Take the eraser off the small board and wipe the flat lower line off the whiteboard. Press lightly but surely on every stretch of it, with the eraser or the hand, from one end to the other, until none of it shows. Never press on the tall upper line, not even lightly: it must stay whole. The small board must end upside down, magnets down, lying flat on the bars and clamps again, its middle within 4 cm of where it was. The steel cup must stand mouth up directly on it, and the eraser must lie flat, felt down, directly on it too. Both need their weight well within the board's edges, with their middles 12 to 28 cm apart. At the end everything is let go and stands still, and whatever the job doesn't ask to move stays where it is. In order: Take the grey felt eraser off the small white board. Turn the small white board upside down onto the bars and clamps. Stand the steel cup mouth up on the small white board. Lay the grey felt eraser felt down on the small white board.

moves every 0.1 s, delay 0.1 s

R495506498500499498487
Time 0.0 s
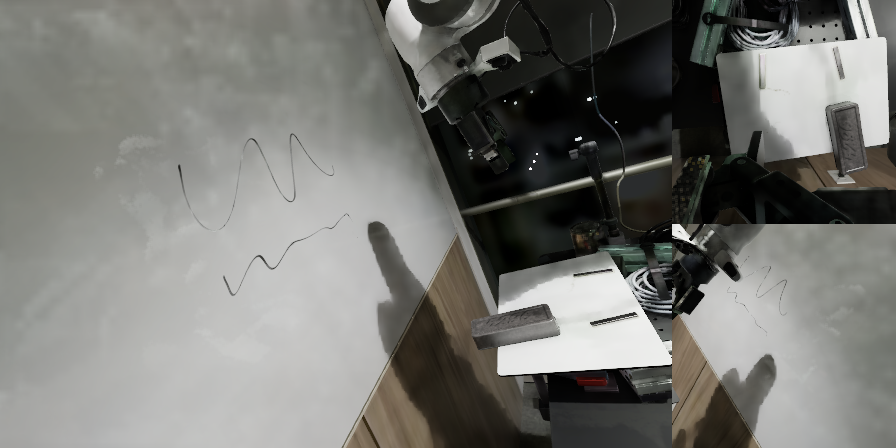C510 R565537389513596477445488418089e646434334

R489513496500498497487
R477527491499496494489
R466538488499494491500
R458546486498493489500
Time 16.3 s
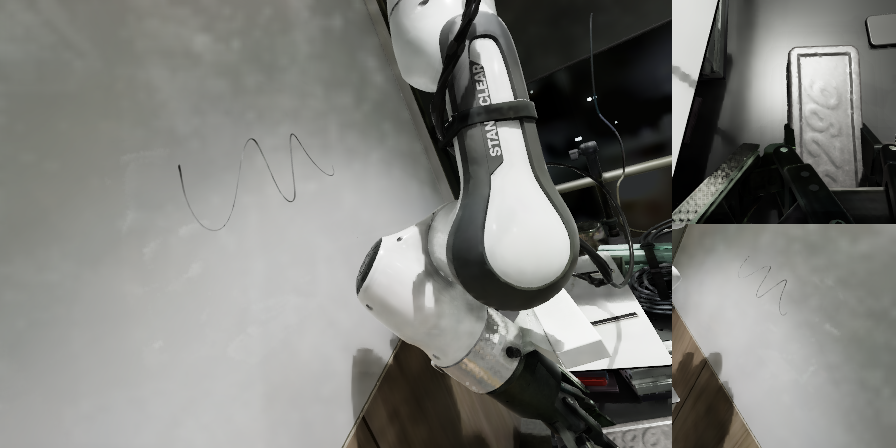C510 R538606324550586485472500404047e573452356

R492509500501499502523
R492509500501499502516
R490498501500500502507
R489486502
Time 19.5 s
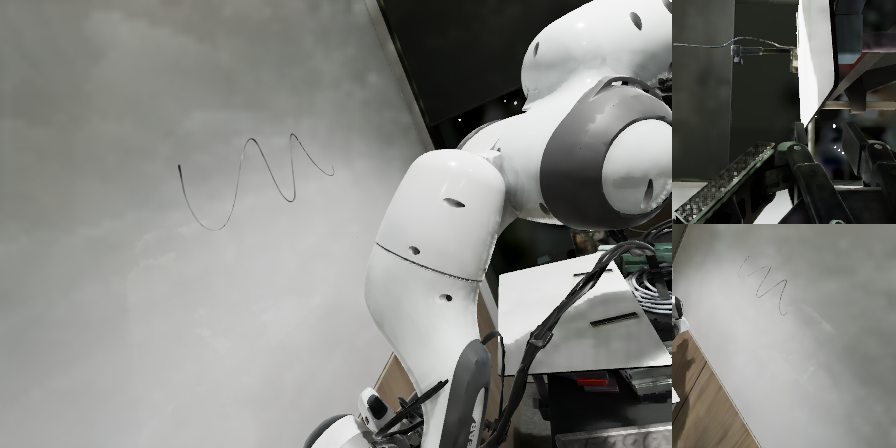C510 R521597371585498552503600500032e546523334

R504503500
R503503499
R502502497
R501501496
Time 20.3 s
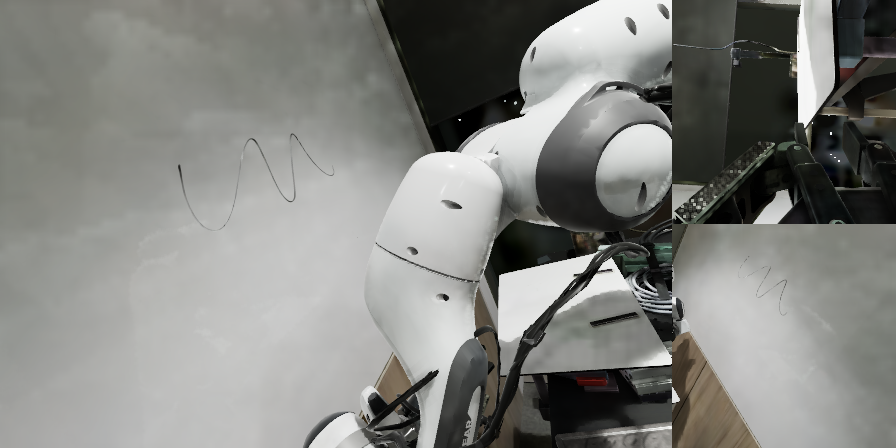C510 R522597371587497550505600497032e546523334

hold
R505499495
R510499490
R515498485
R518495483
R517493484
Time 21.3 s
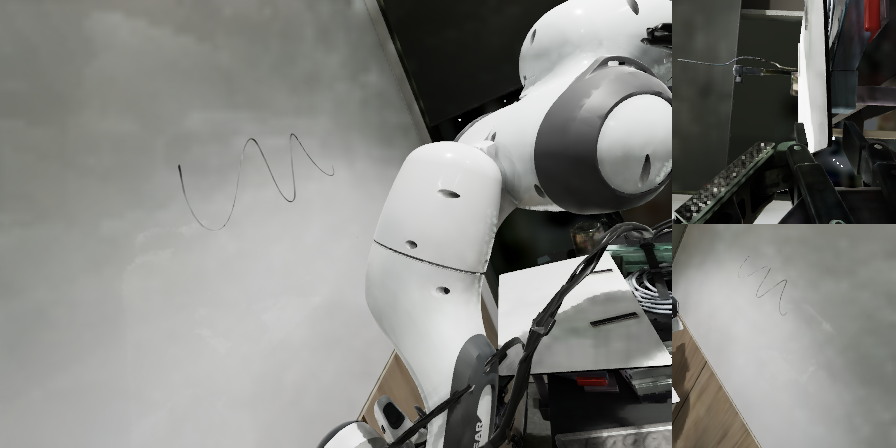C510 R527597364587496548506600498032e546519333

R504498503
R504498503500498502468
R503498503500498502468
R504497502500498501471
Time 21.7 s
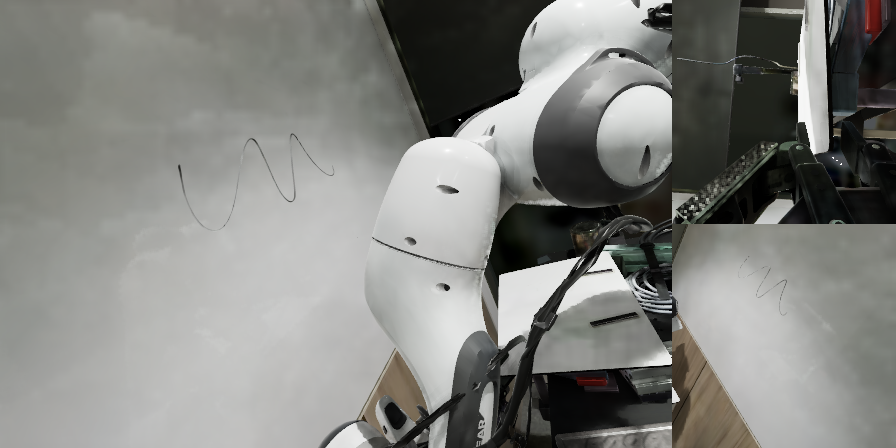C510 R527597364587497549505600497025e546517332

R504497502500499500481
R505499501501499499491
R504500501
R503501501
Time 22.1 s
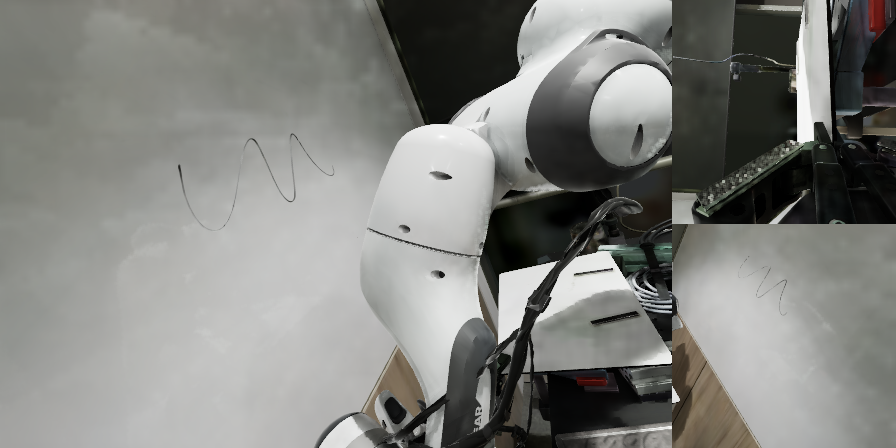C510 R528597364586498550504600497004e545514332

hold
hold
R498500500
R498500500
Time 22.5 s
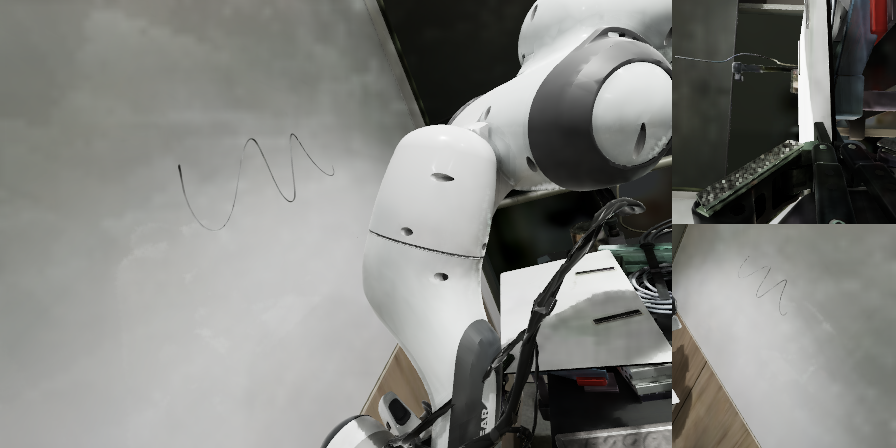C510 R529597364586497551505600498004e546514332

hold
R498490499
R498480499
R499457499495498506496
R501435498490496511496
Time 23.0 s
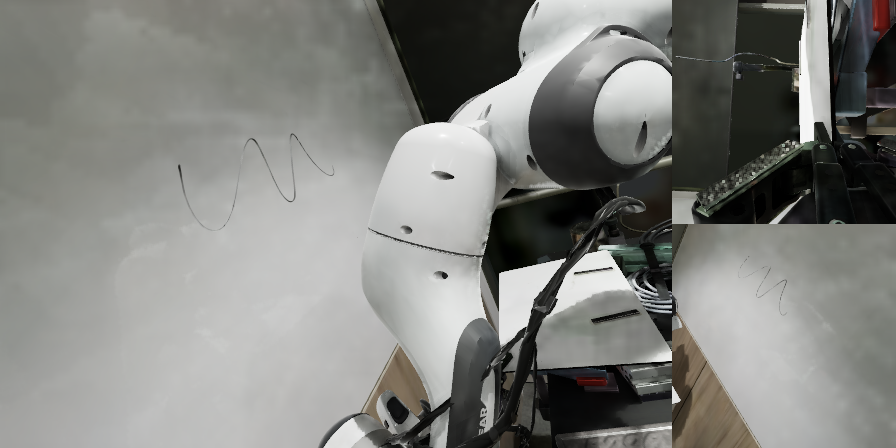C510 R528595364586498551504600498004e546510332

R502414499484493517496
R506400499479491521496
R509393505474490522496
R514390512472489522496
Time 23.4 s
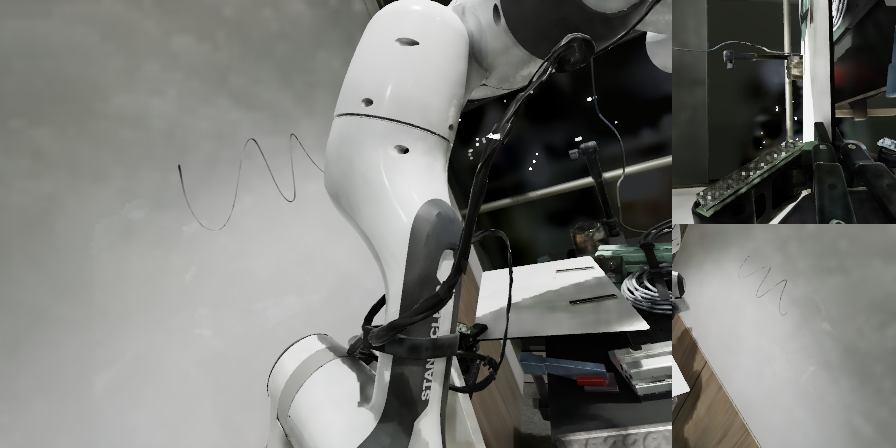C510 R523577363582519554487598485004e552485333

R514392524470489522496
R508396532467489523496
R502406539465490523496
R500419542464491521496
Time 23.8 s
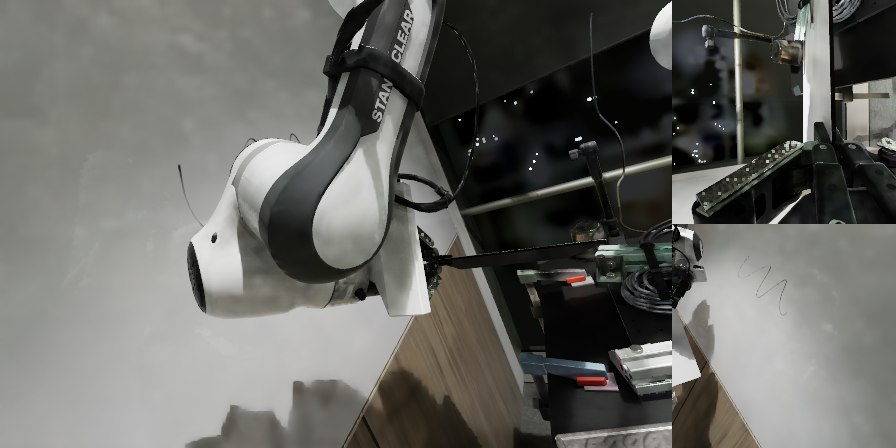C510 R522547369570551549469584456004e574451340

R498438545463492519496
R495453547463492517496
R494468549464493517496
R493478550464494517496
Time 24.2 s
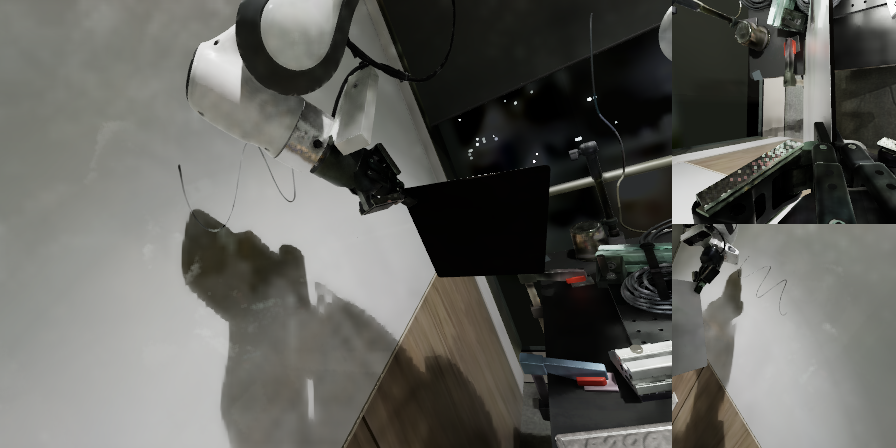C510 R521528380556578530458557430004e596437347

R497486549465495517496
R500490548465496517496
R505493545466496518496
R509495543466497520496
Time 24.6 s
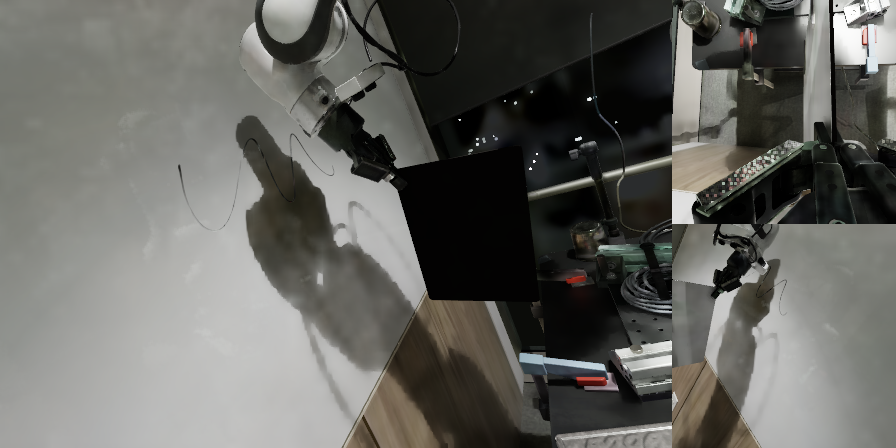C510 R523523397537592492451513414004e604434354

R516500539467497521496
R521503536467497521496
R529513530467496521496
R535521525467495521496
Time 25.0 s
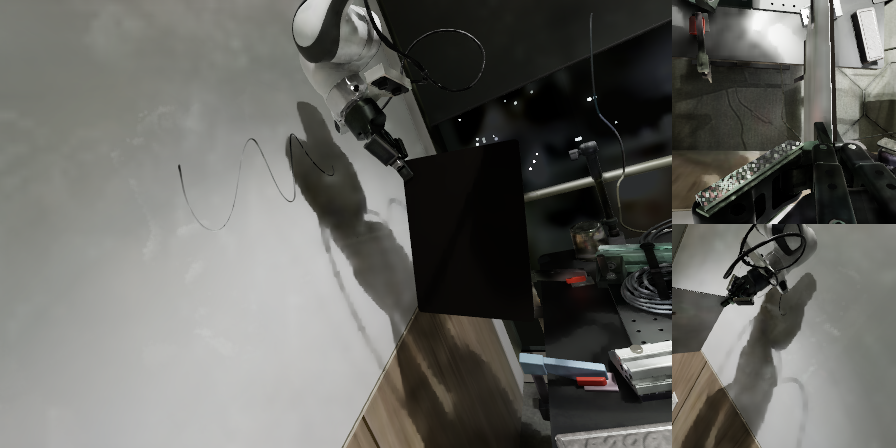C510 R530523408516590459453470417004e607435360

R538534520467494521496
R539543516466493520496
R537557513466492519496
R534567511465491519496
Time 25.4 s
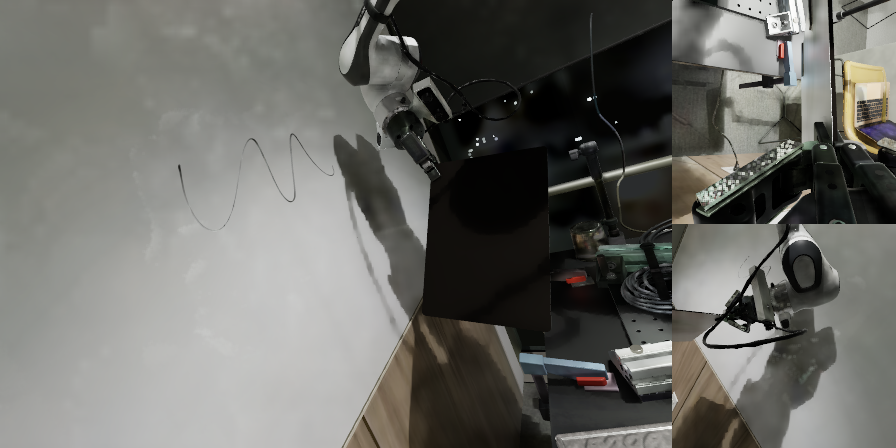C510 R541530414500575434464439430004e606437368

R527577509465489517496
R521583510464488515496
R511587511464488513496
R504589511464487511496
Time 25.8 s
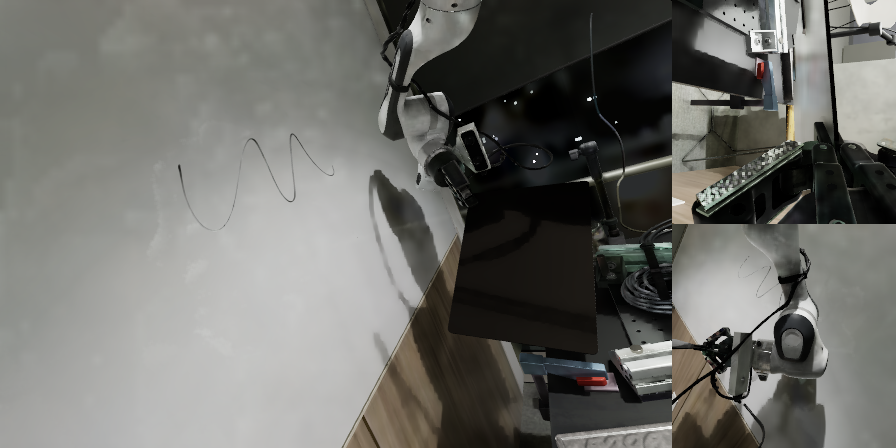C510 R555555414494544411483411457004e595454389

R497588510465487509496
R494586510465487507496
R492568511472489506496
R493551512478491505496
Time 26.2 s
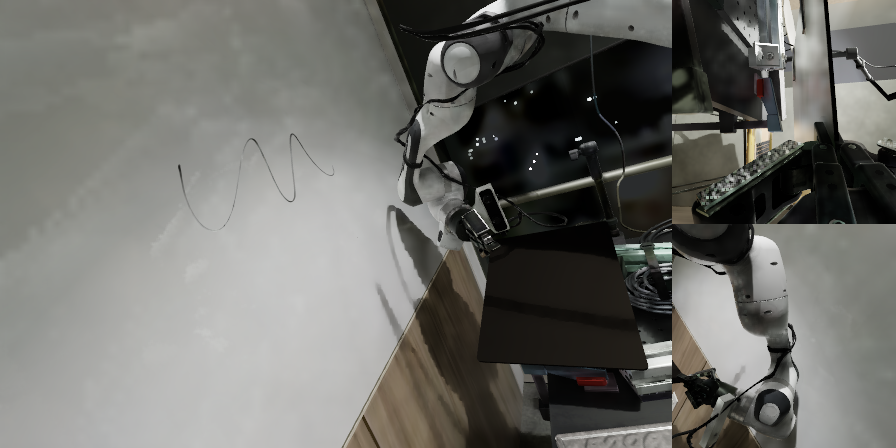C510 R556581414500513401491401487004e586486409

R495527514486494505496
R496507515492496504496
R497495514496497503496
R497490512497498502496
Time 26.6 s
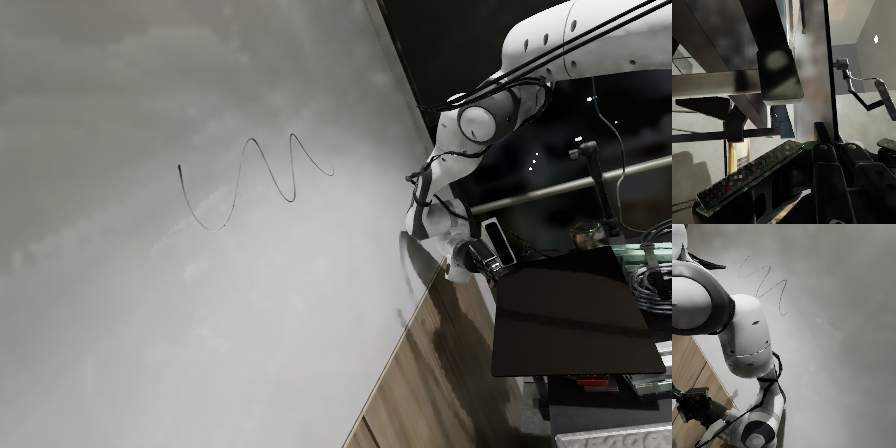C510 R555593414506500400495400500004e586510415

R498490508497499501496
R500492505497499501496
R501497502
R502500501
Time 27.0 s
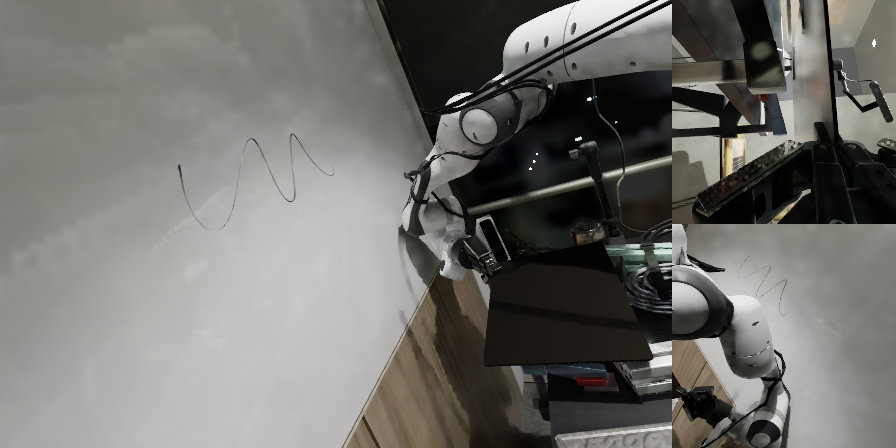C510 R554590417506499400496400501004e587511415

R502502500
R502501500
hold
hold
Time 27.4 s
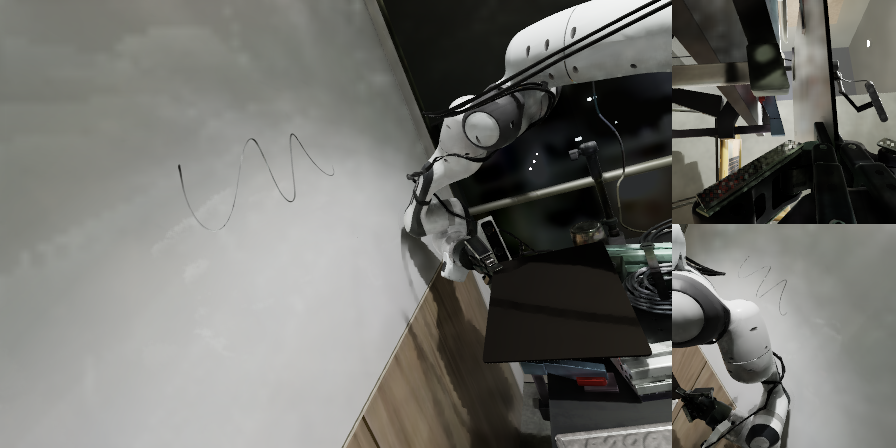C510 R554591417506497400496400503004e588513416

hold
hold
hold
hold
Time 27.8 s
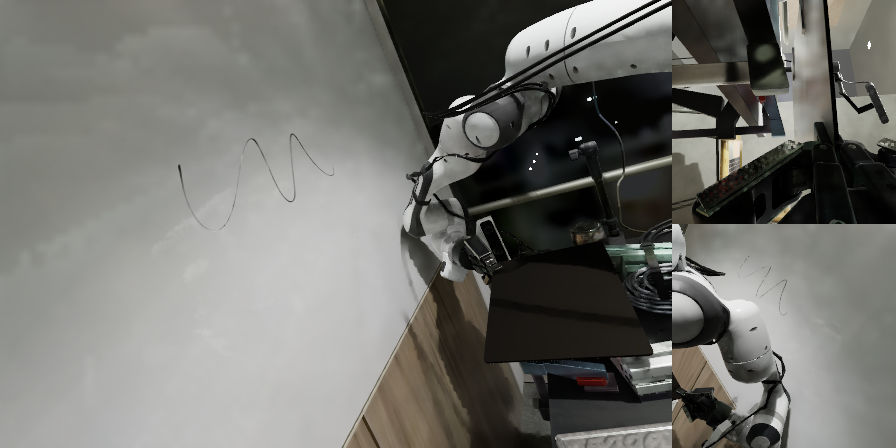C510 R554591417507497400496400502004e588514416

hold
R500504498500499499496
R500510498500498499496
R500515498
R500519498500497500496
R500519498
R499518499
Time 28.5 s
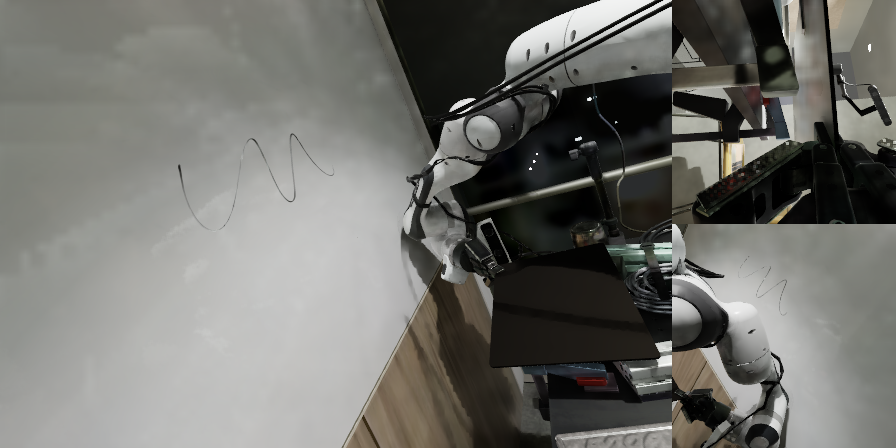C510 R555593417509498400496400502004e588516416

R499513500
R499510501
R499508502501500500526
R499507502501500500526
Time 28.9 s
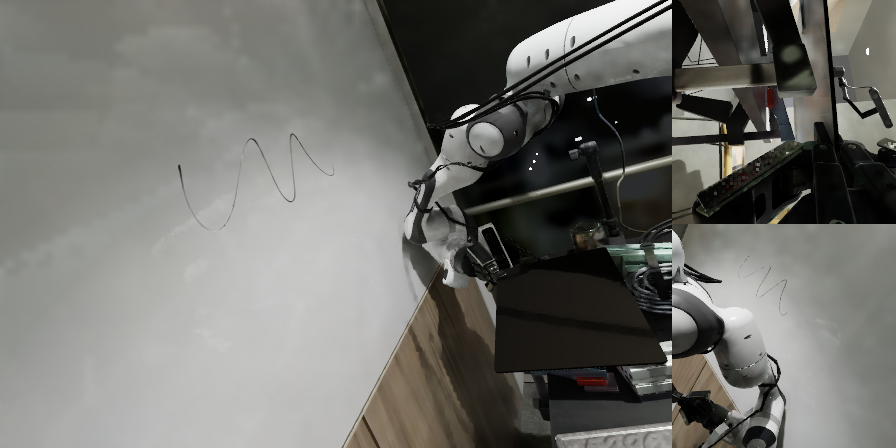C510 R555595416510497401496400503005e588519416

R499507502501500500524
R499507502501500500514
R500508501501500500505
R500507500
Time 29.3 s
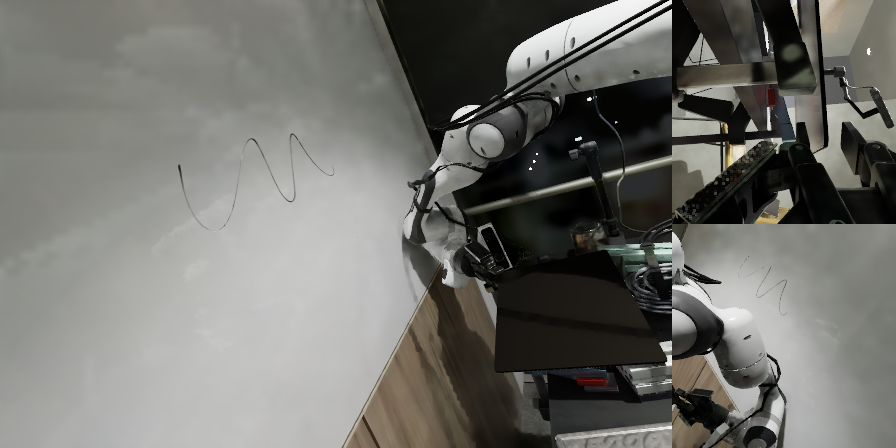C510 R555596417510497401496400503030e588519416

R503505511500506500500
R505502522500511500500
R508499536500518500500
R510497545500523501500
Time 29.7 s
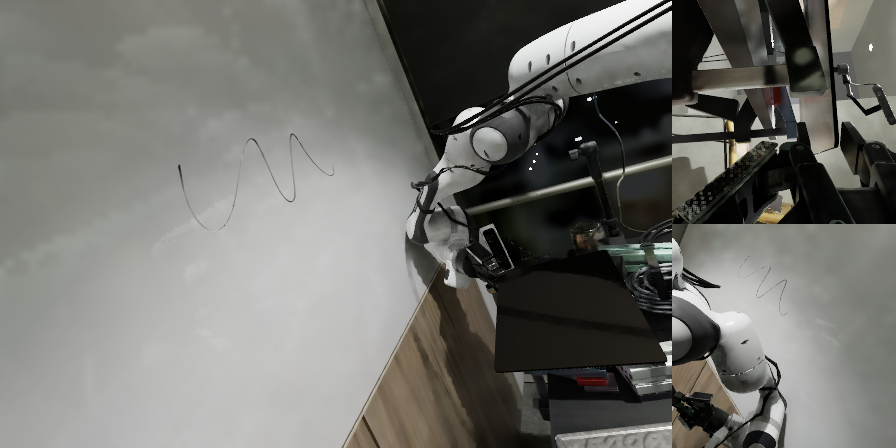C510 R555597418508497400495400502029e589521416

R513490544501522494500
R514485539501518488500
R515476527502508476500
R513467515502500467500
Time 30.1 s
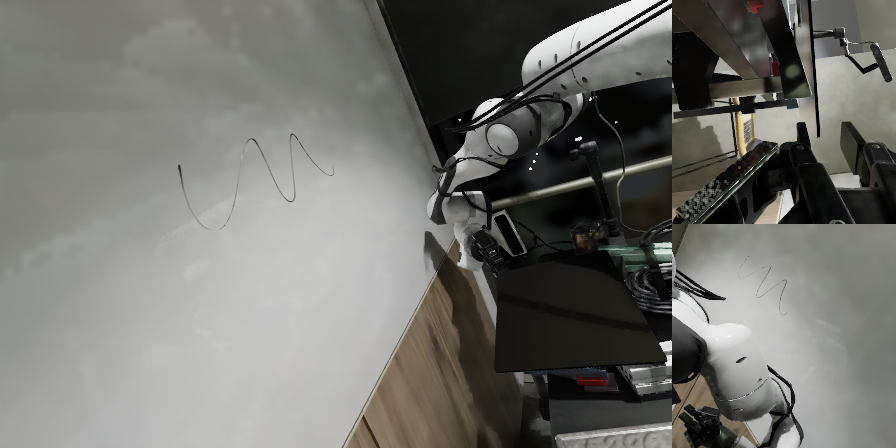C510 R562596432486499401488401503029e600522421

R512459508503494461500
R513454503503492457500
R518456500504490456500
R523459498505489455500
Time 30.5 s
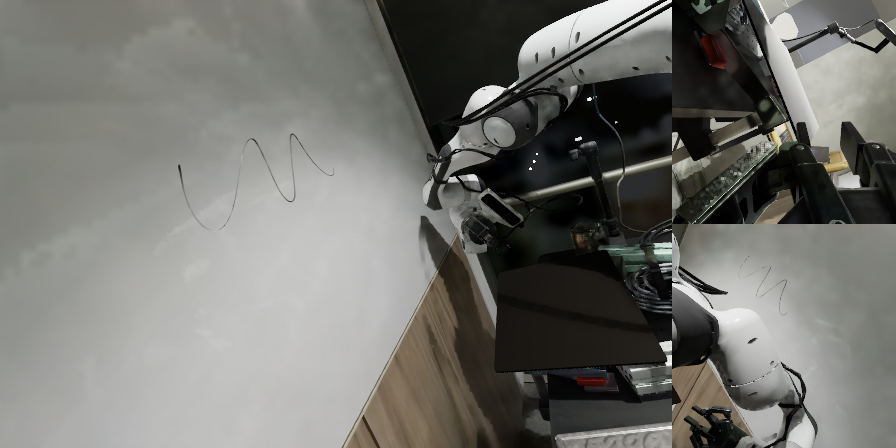C510 R567587437492505400451413500029e599516421

R529468495505488456540
R533475493506487457540
R536485491507484458540
R538491489507482459540
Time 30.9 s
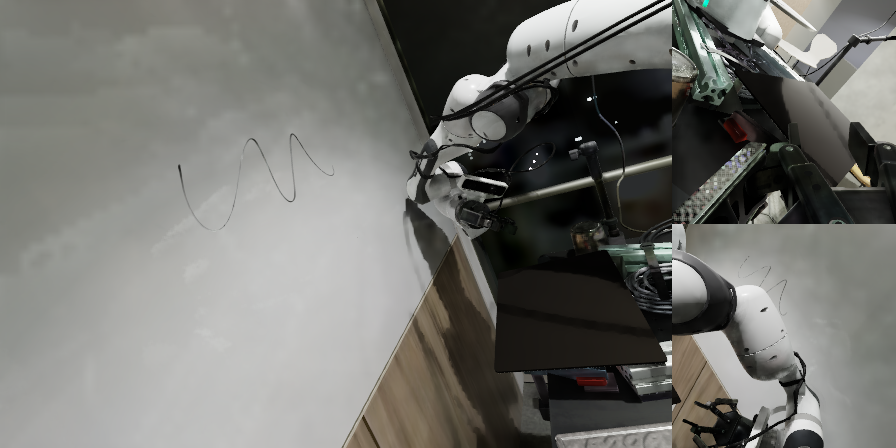C510 R575579437510510401419444485046e593509418

R539495488507480461539
R539496488507478462530
R540501487508475469520
R541506487508472475511
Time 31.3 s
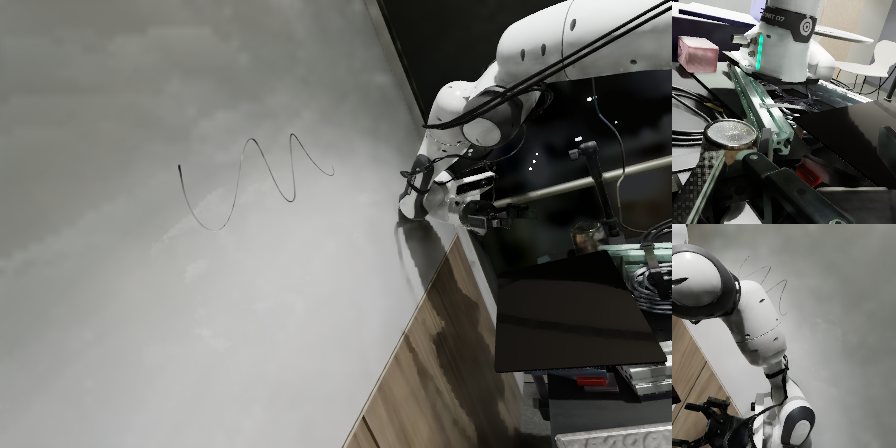C510 R587578435536507407409481463083e584507413

R542511484506467484500
R543511481504464491500
R539506480501467498500
R534500480500472501500
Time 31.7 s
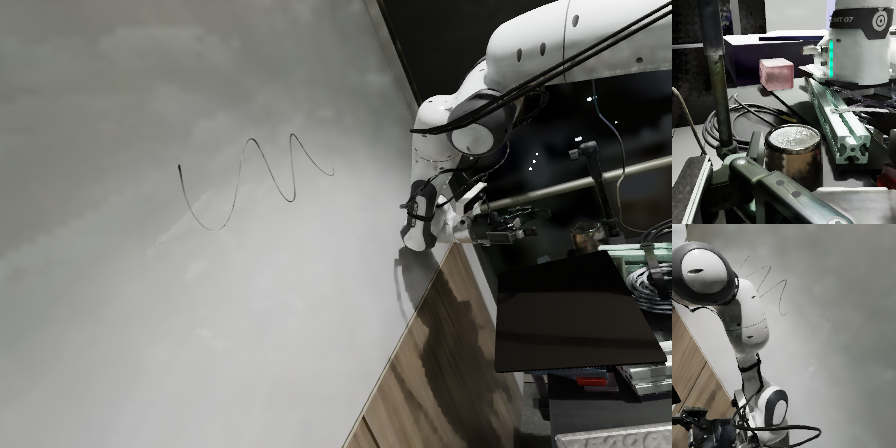C510 R597585433567502426426502433089e572505405

R525492483499483503500
R519489487499492505500
R515488491499498505500
R513490495499501506500
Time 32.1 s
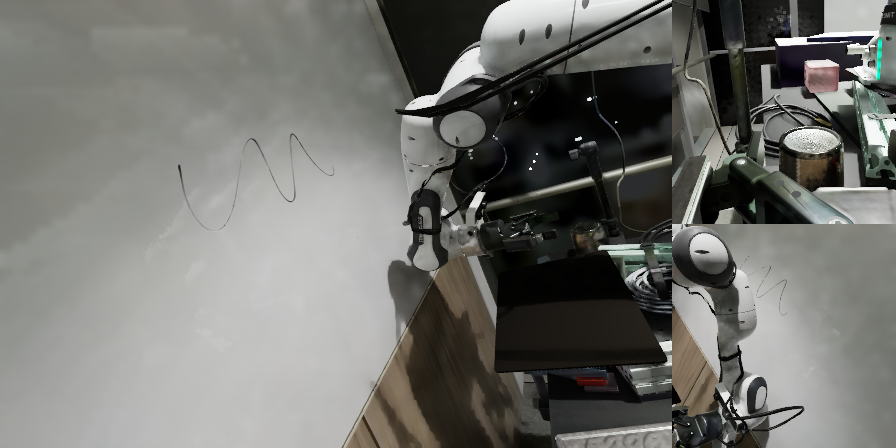C510 R601586430580500441441503420089e565499396

R512491496499501505500
R510493496499501505500
R508493495499501504500
R506494494
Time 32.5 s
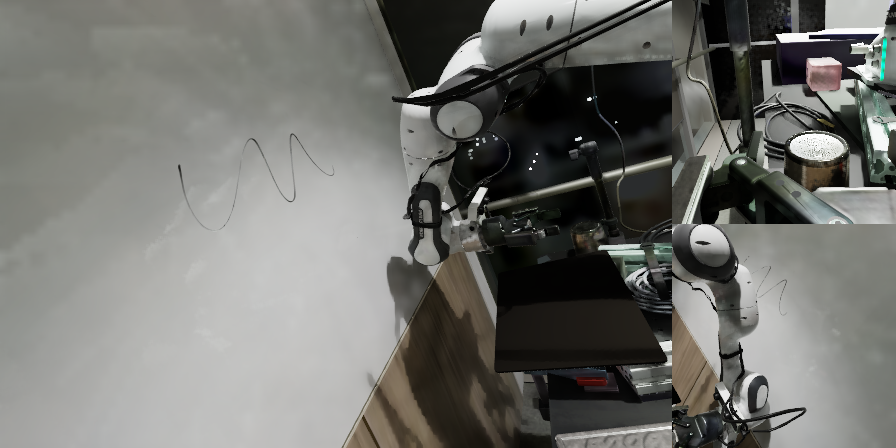C510 R603585430580503440440501420089e566496396

R505496494
R503499495
R502501497
R500502499
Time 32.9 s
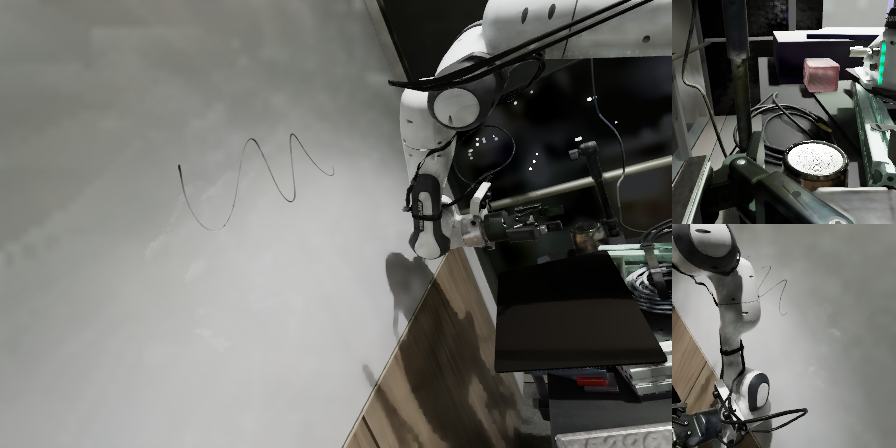C510 R605583429579504439439500420089e567492396

R499502500
R498502501
R498502502
R498501502
R499501502
R499501502
R499501502
R499501502
R499501502
hold
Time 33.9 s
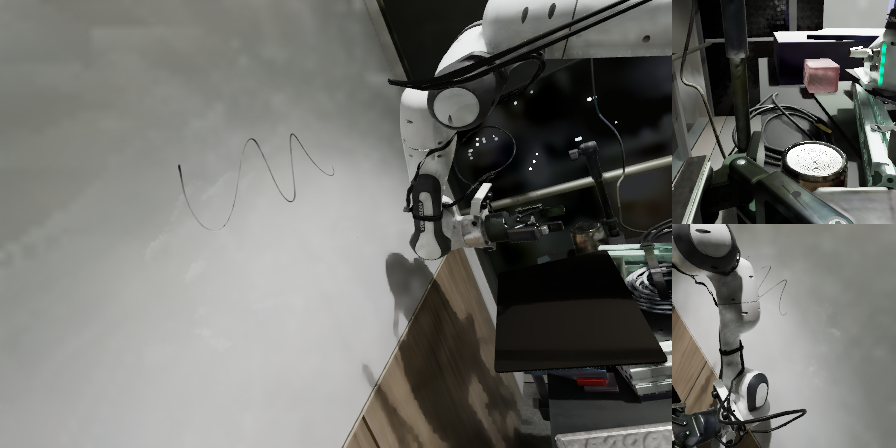C510 R605584428580504440440499420089e567492396

hold
hold
hold
hold
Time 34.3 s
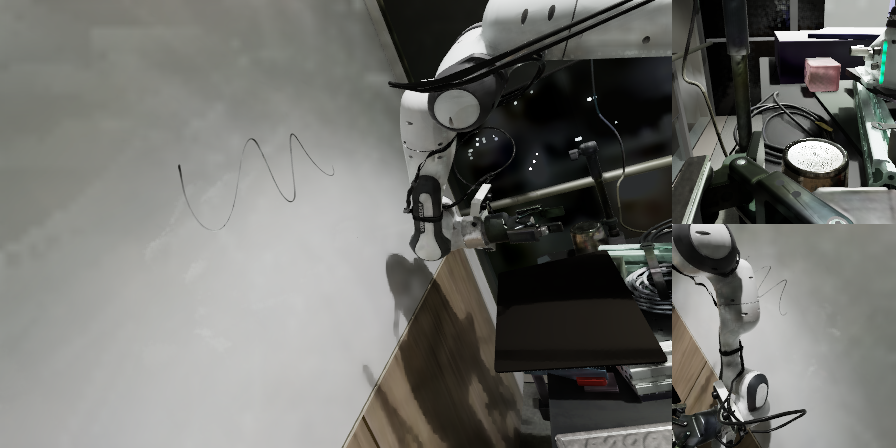C510 R605584429580504440440499420089e566493396

hold
R500498499
R500498499
R503505498
R505512496
R511526494
R515539491
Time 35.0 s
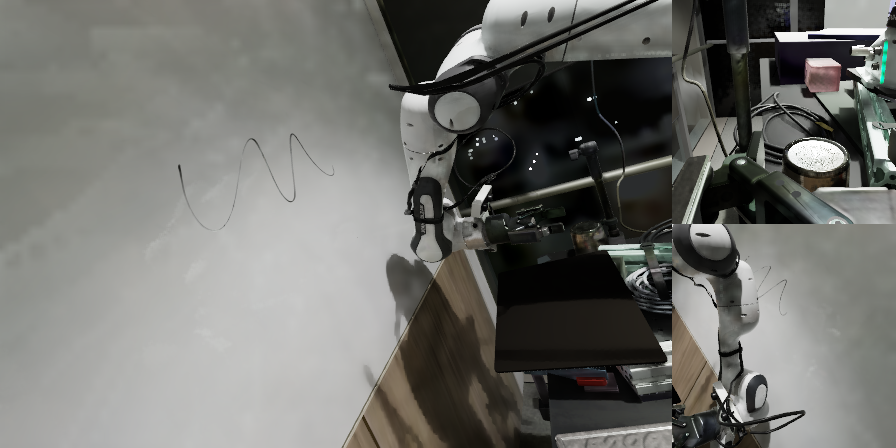C510 R605585429580503440440500420089e566494396

R517544489
R517544487
R513535487
R508526488501502502500
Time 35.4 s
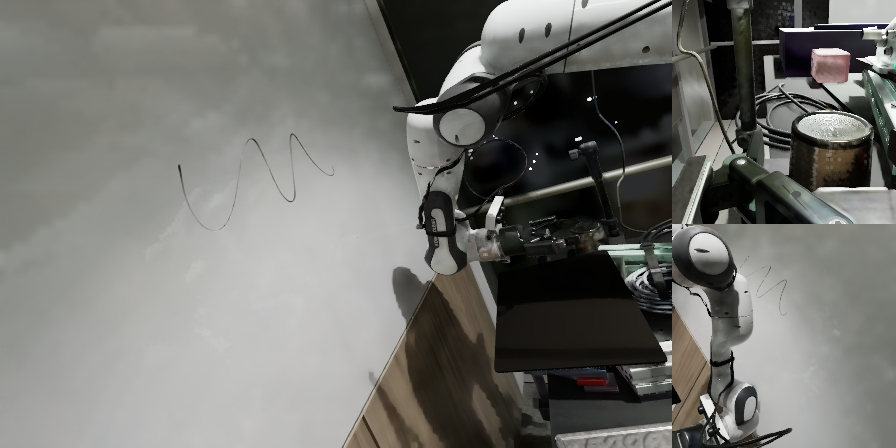C510 R611595427581501441441500419089e566500397

R502516491502502503500
R498510493502502503500
R497507494502503503460
R497507494502503503460
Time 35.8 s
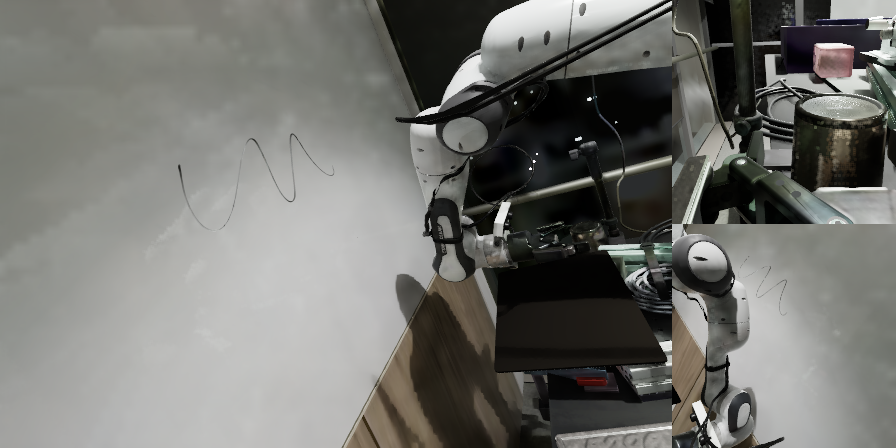C510 R613599426581500442442500419088e566503398

R497507494502503503460
R497507494502503503460
R498505495501502503460
R499504496501502503460
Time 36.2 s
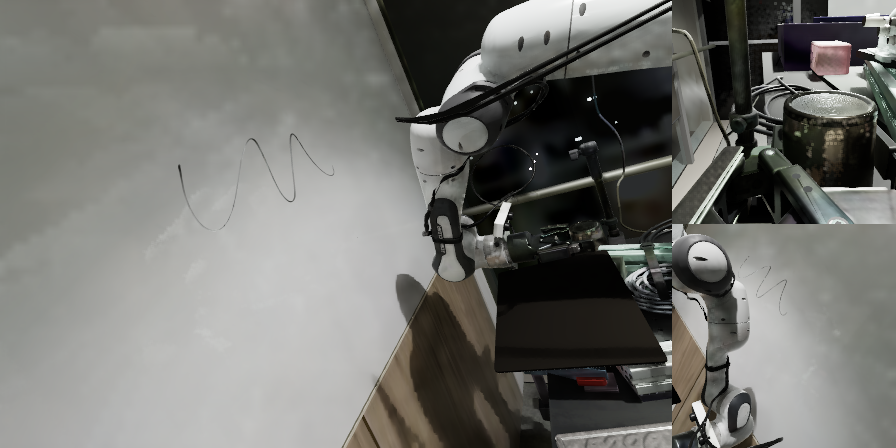C510 R612599425581501441441500419062e566503398

R499493496501501503460
R499482496501501502460
R498463495499501504490
R497444495497501504490
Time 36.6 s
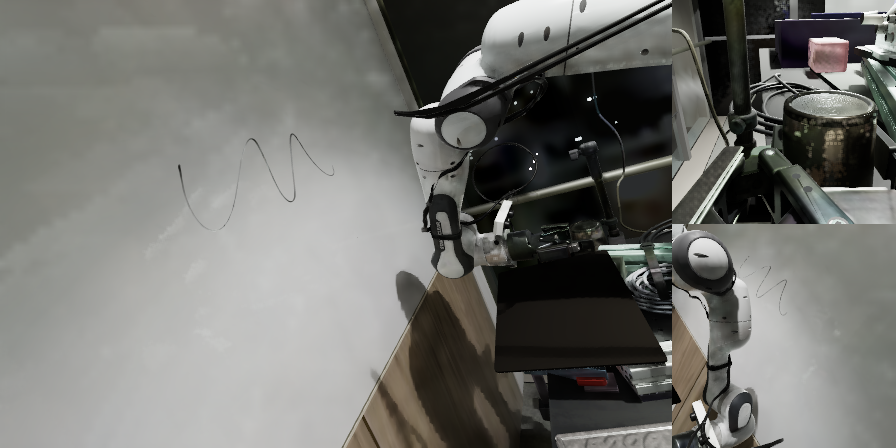C510 R612598425580503440440500420062e567500398

R491442493488502512490
R486444491480503520490
R481454488471505528490
R478464485465506533490
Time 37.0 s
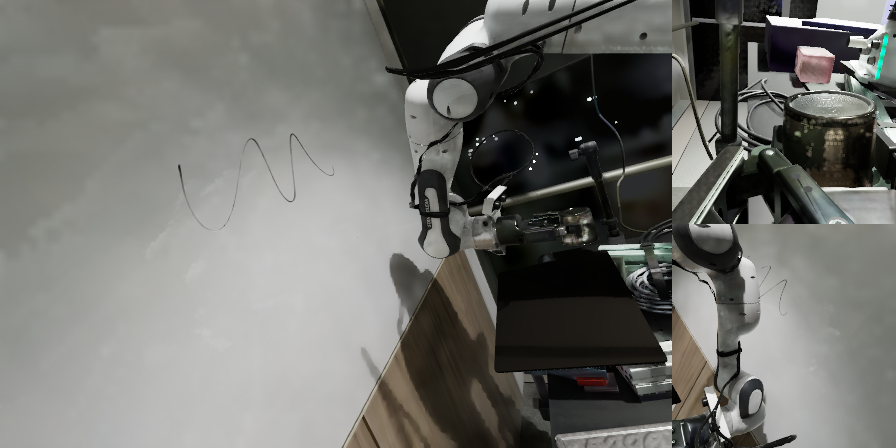C510 R607587424576509436438484423062e570489398

R476472484462508536490
R475476484461509537490
R473478486460509537490
R472479488460508538490
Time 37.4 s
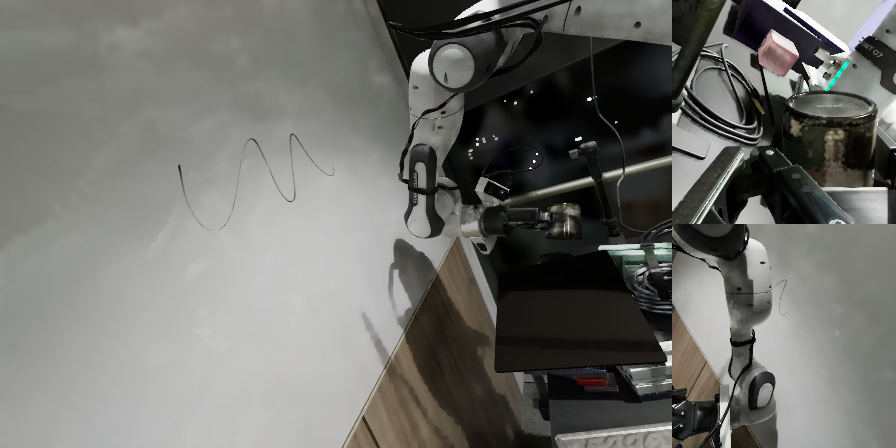C510 R599581419566513426448438442062e577481401

R471480489460507539490
R470481490461507539490
R471484490463506541490
R472488490464506542490
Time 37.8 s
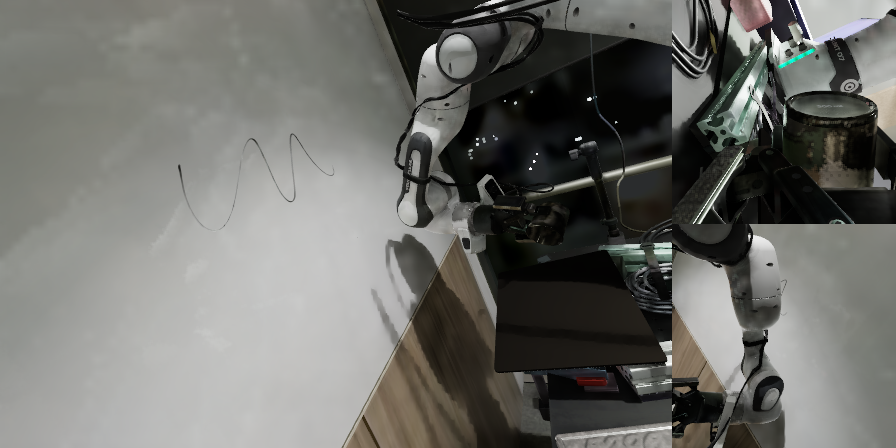C510 R589577415554511417477406473062e584481406

R474493489467506544490
R476496487469507545490
R478500486472507547490
R479501485474507548490
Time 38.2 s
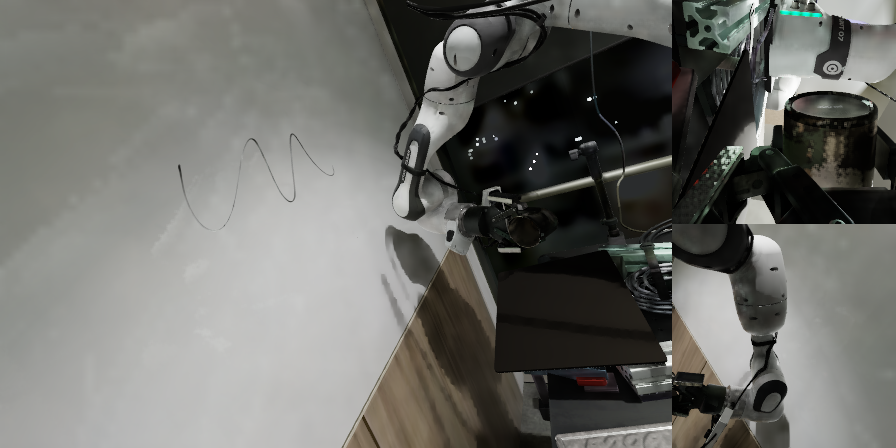C510 R580575411543510410522403500062e590482410

R480504485476508550490
R480507483478509551490
R481508480478509551490
R482508478479509552490
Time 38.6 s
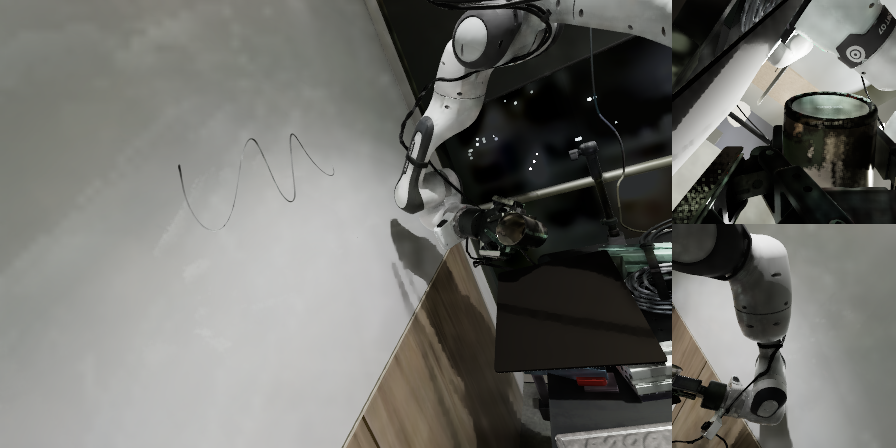C510 R572575408530510405567427513062e597482414

R482509477479509552490
R482509477479509552490
R485515480481507545490
R488522482484505537490
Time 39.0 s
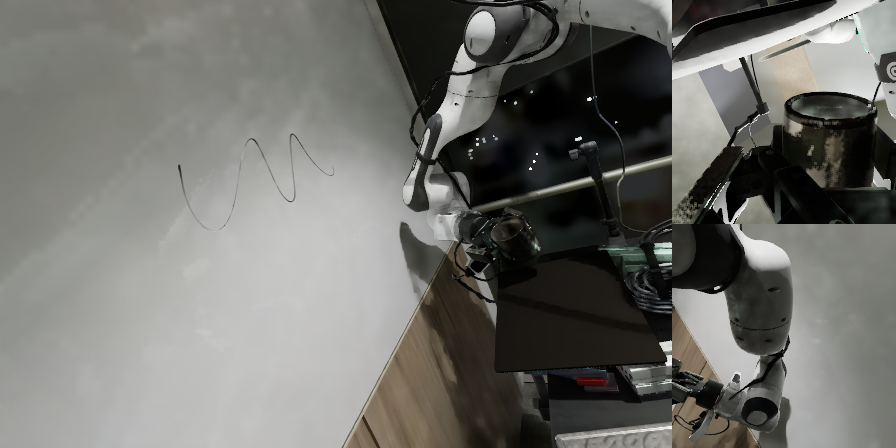C510 R565576404516506401595472514062e604485417

R494526486488503524490e516538516
R498528490491501515490e515539515
R502521495494499509490
R505515498495498506490
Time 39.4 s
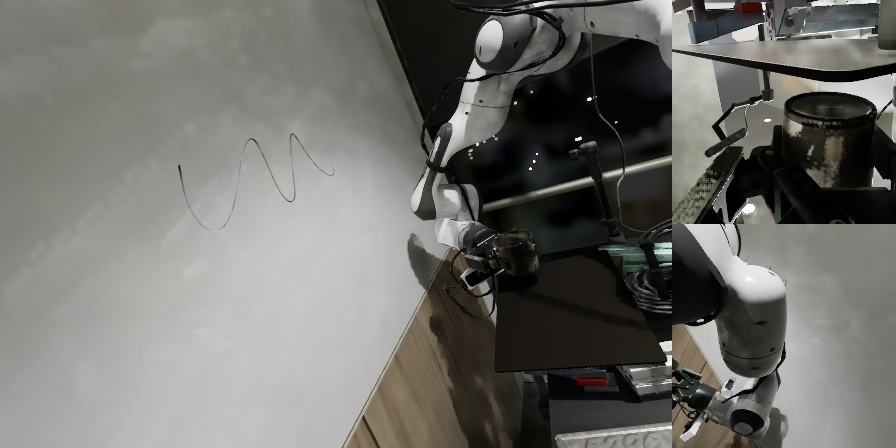C510 R561581400510500400599495510062e609491421

R506510499497497504490
R506508498498496504490
R506507498498496503490
R507507497498496503490
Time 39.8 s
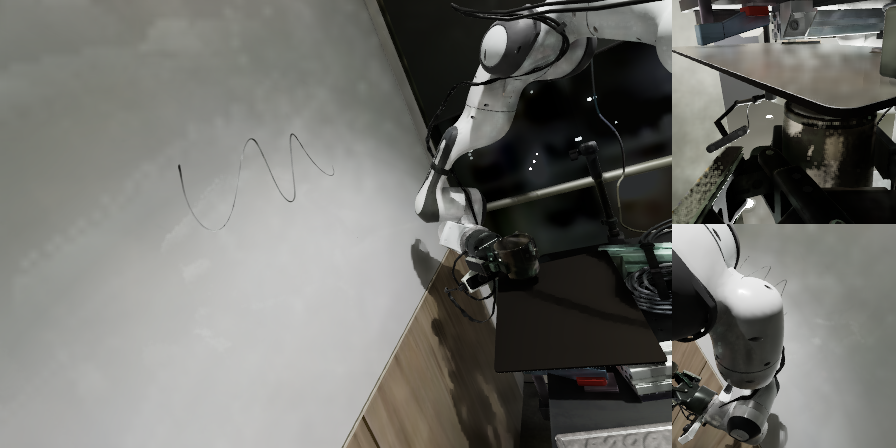C510 R561583401508500400600497508062e611494422

R506506497497497503490
R505504497497497502490
R504502498498498501490
R503500500
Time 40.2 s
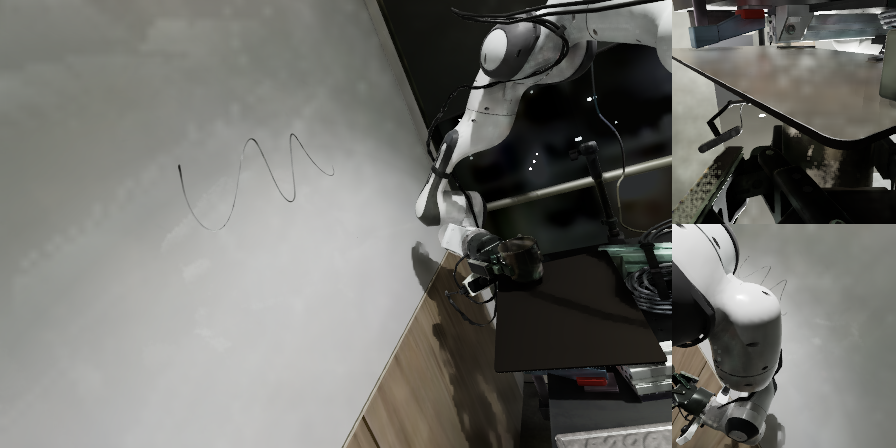C510 R562585399511498401599500511062e610496422

R502498502
R502498502
R501498502
hold
